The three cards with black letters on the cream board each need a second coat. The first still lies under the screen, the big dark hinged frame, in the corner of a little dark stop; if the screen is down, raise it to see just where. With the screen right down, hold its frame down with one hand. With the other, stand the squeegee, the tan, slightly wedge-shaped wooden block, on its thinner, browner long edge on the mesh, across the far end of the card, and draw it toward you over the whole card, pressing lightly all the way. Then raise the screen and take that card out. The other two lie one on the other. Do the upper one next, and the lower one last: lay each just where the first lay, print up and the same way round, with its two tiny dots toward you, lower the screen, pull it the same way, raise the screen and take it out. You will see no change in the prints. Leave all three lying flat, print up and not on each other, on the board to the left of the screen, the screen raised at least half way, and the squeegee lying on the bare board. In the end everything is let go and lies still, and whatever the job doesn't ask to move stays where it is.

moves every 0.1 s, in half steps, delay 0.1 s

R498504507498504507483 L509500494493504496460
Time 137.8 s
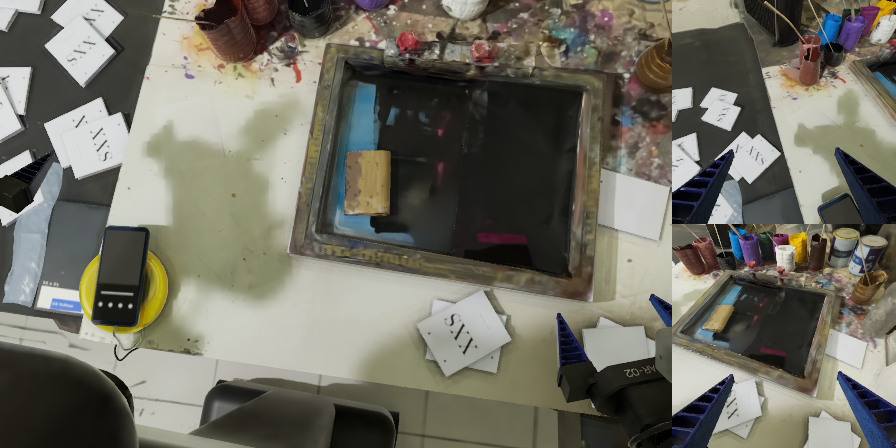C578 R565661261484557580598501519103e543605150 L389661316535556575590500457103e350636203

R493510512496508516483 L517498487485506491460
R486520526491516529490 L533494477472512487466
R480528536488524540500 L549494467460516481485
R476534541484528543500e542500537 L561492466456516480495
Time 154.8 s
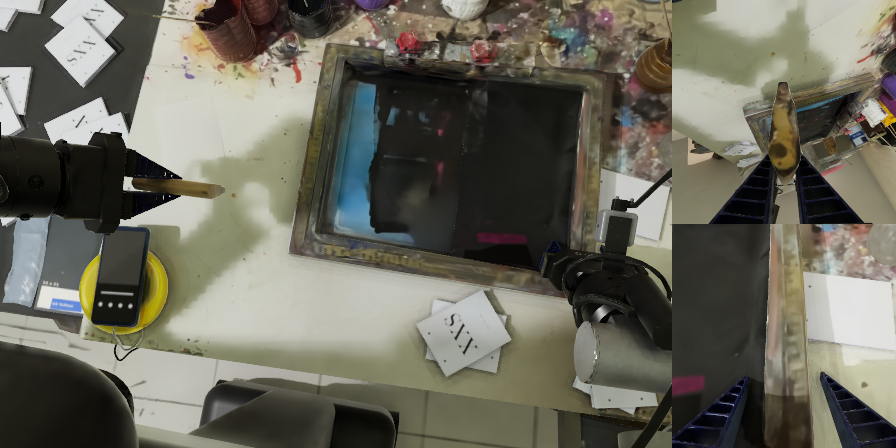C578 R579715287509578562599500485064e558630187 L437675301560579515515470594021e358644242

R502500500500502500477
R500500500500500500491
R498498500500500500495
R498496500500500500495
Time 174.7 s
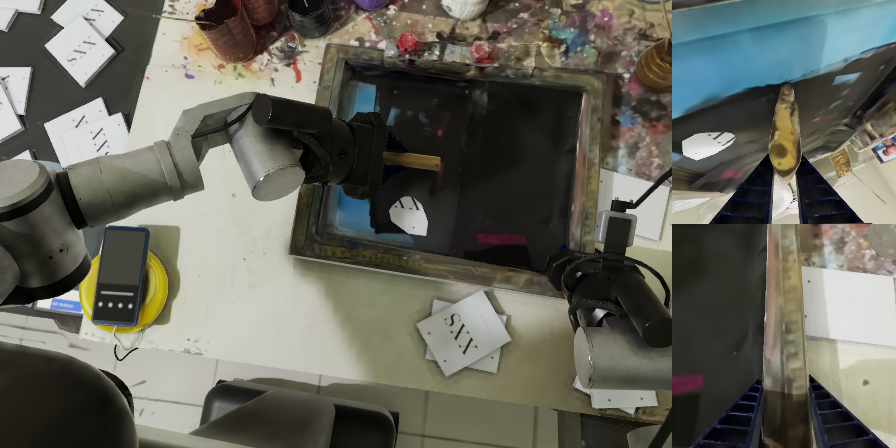C578 R579716286510579561599500484039e562624190 L516706319560578518515467593021e416630278

R500504500 L496504483498500500490
R500504500 L493504481496500501490
R500504500 L493504481
R500504500 L493504481496500501490
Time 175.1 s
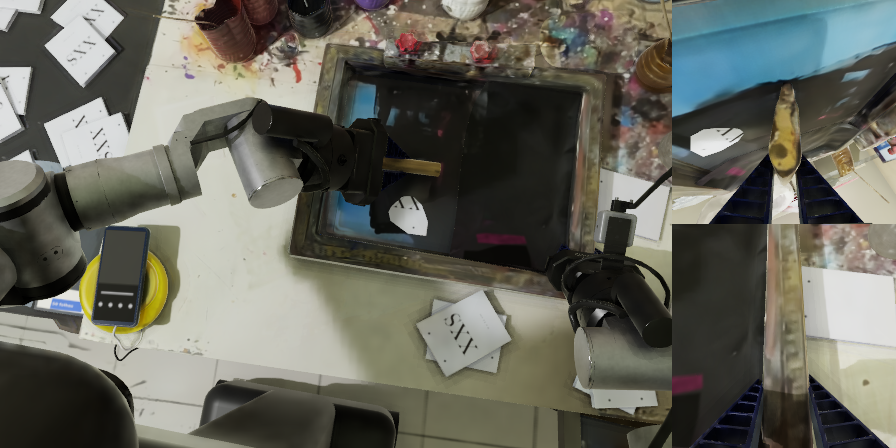C578 R579716286510579561599500484039e562624190 L515706316561578517515468594021e414630278

R500504500 L493504479494500501490e492492508
R500504500 L493504481e492490510
R500504500 L491504482499502504490
R500504500 L493504481497502503490
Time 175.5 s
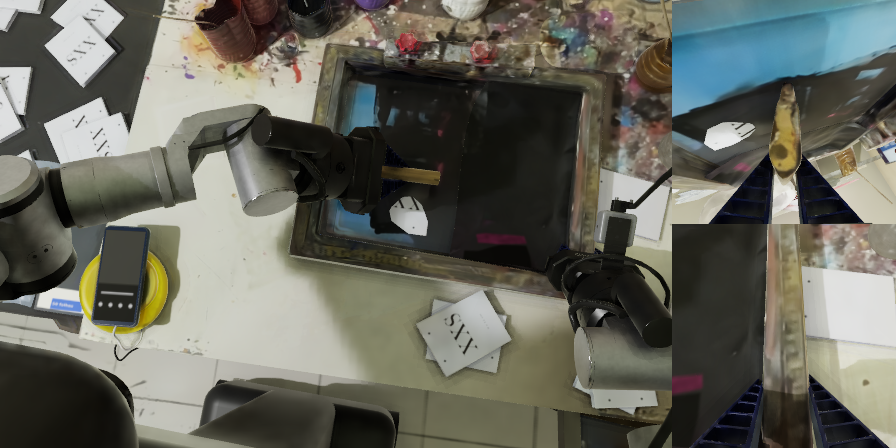C578 R579716286510579561599500484039e562624190 L515706313560578515514471595021e412630279

R500504500 L493504481
R500504500 L491504482497500503490
R500504500 L491504480
R500504500 L493504481496500501490
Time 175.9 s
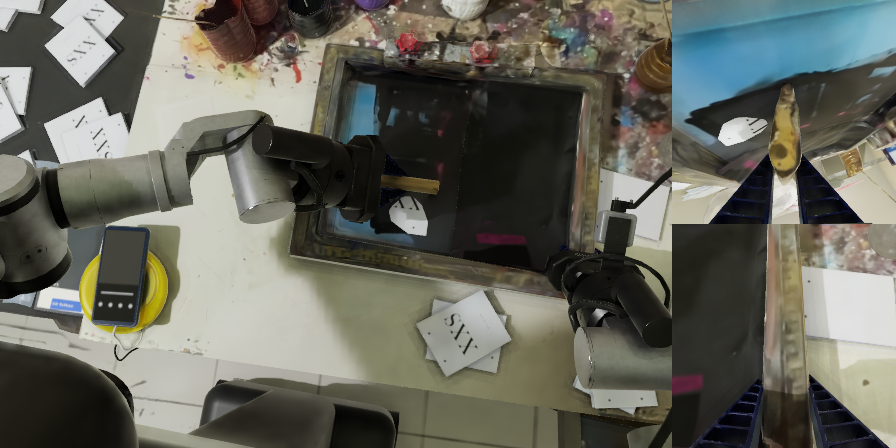C578 R579716286510579561599500484039e562624190 L514706309560579513515472595021e411630279

R500504500 L493504481
R500504500 L493504481496500501490
R500504502 L491504480
R500504500 L491504482497500503490
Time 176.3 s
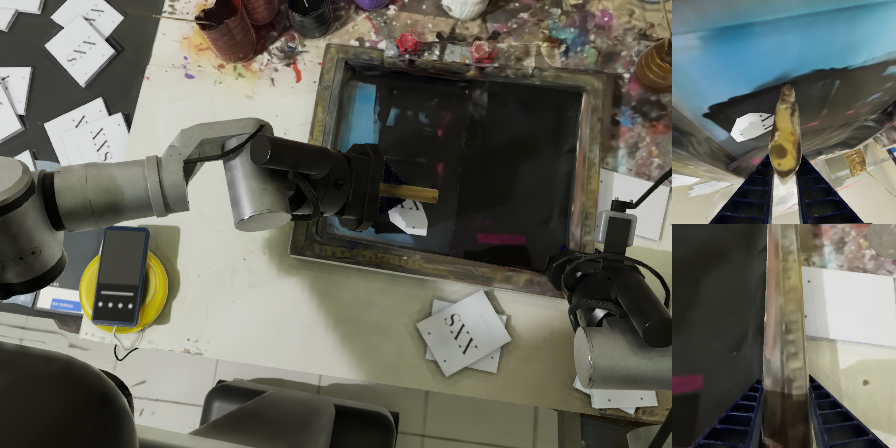C578 R579716286510579561599500484039e562624190 L514706305560579512515474595021e409631279

R500504500 L493504481
R500504500 L493504481497500503490
R500504500 L491504480
R500504500 L491504482496500501490
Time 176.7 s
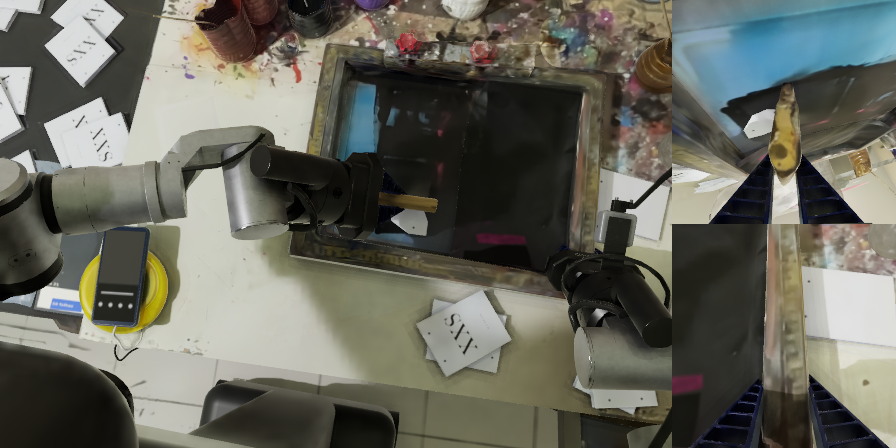C578 R579716286510579561599500484039e562624190 L513706302559580510515476596021e408631279

R500504500 L491504482e493494506
R500504500 L491504482e493494506
R500504500 L491504482499502502490
R500504502 L493504481
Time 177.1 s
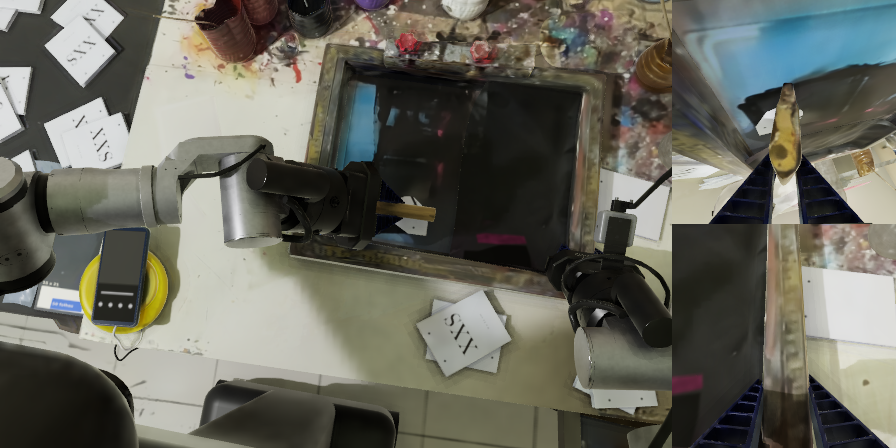C578 R579716286510579561599500484039e562624190 L513706298560580509515477596021e406631279

R500504500 L493504481497500503490
R500504500 L493504479
R500504502 L491504482496500501490
R500504500 L491504482
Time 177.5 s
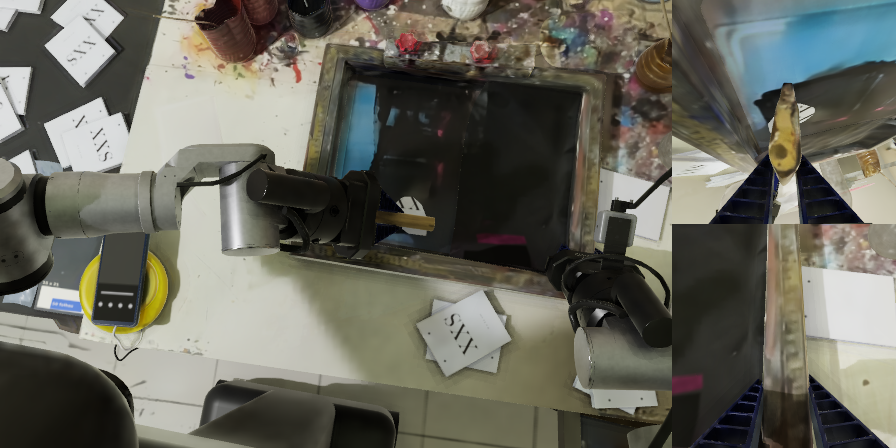C578 R579716286510579561599500484039e562624190 L512706295559580508516479597021e406631279

R500504500 L491504482497500503490
R500504502 L493504481
R500504502 L491504482497500503490
R500504500 L491504480
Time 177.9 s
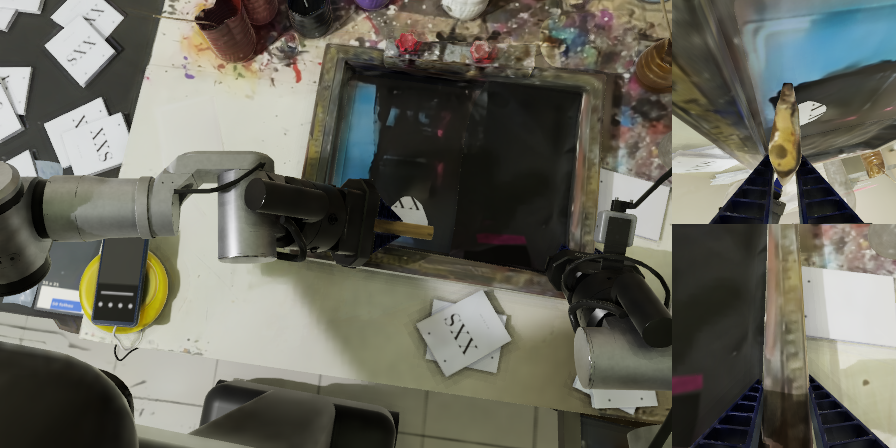C578 R579716286510579561599500484039e562624190 L512706291559581506516481597021e405632279

R500506500 L491504482496500501490
R500504502 L493504481
R500506502 L492504484496498501490
R500504502 L493504487
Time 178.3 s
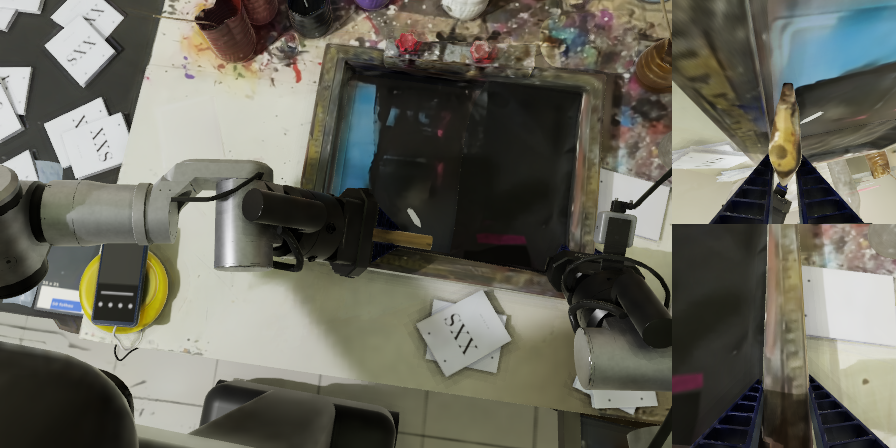C578 R579716286510579561599500485039e562624190 L511706288559581505516483597021e404633278

R501506504 L492506492
R501504504 L493504496
R499506504 L493504498
R499504504 L494504500
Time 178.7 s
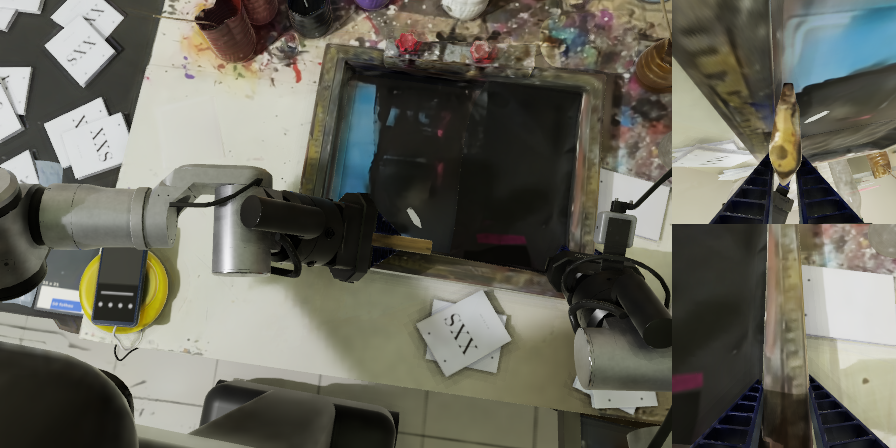C578 R579716286510579560599500485039e562624189 L511706286559581504516483597021e403634278

R500508506e500504506 L493506498
R500504506 L496504499
R500508508 L496504499
R500506506e501502504 L496504499
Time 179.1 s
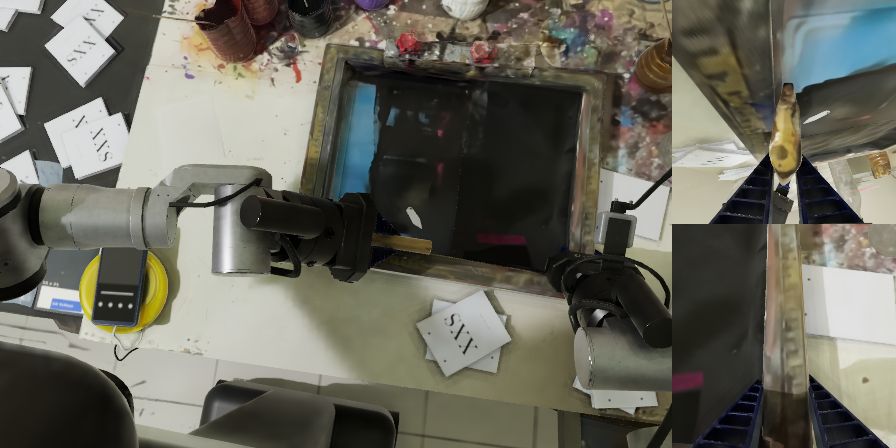C578 R579716286510579560599500485039e562624189 L511706286559581504515483597021e403634278

R501504506 L496504499
R500508508e502502508 L495504497
R500504506 L495504497
R500508508e502500508 L496504499
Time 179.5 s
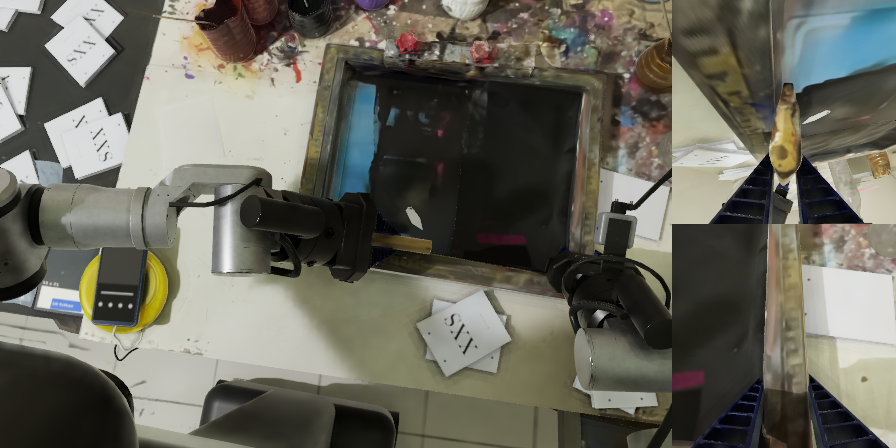C578 R579716286510579560599500485039e562625189 L511706286559581504515483597021e403634278

R501504506 L496504499
R500504502 L496504499
R501506504 L496504499
R500504502 L496504499
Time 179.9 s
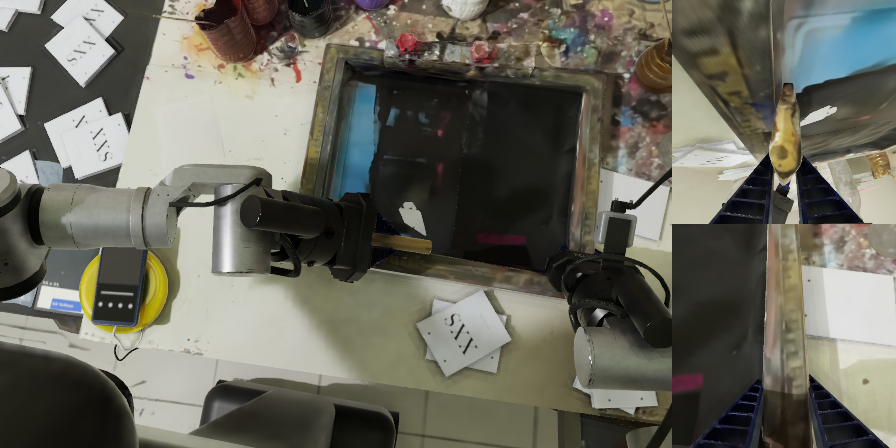C578 R579716286510579561599500484039e562625189 L511706286559581504515483597021e403634278

R501506504 L495504497
R501504504 L496504499
R500508506 L496504499
R501506506e504498507 L496504499
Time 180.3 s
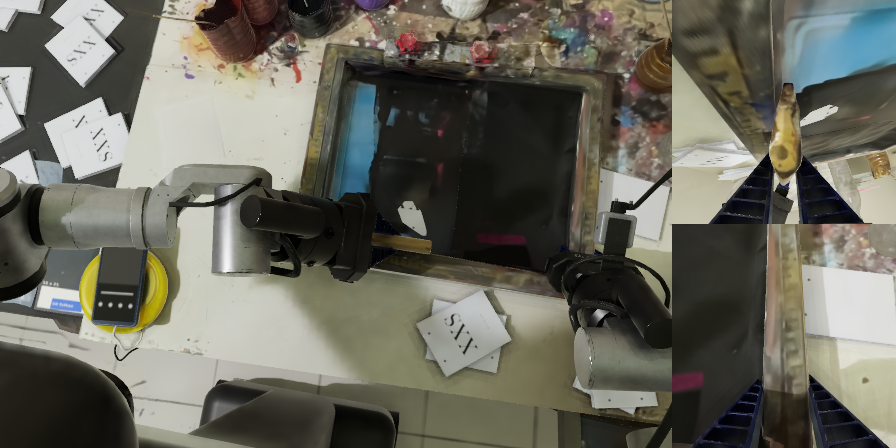C578 R579716286510579560599500485039e562625189 L511706286559581504515483597021e403634278

R500504506 L496504499
R501508510 L496504499
R501504506e504496507 L496504499
R499506504 L496504499
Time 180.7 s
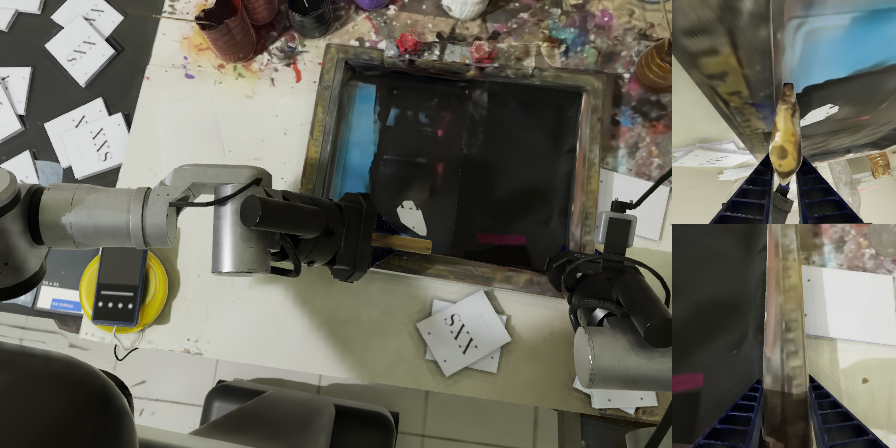C578 R579716286510579560599500484039e562625189 L511706286559581504515483597021e403634278

R501506504 L496504499
R501504504e506494507 L496504499
R500508506 L496504499
R501510510e505498511 L496504499
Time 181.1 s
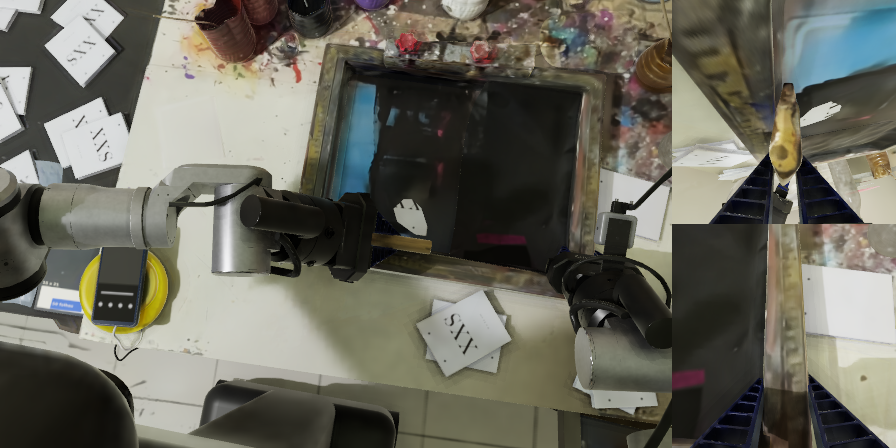C578 R579716286510579560599500485039e562625189 L511706286559581504515484597021e403634278

R500508508e507494511 L496504499
R502506508 L496504499
R501510512e501504512 L495504497
R500504508 L496504499
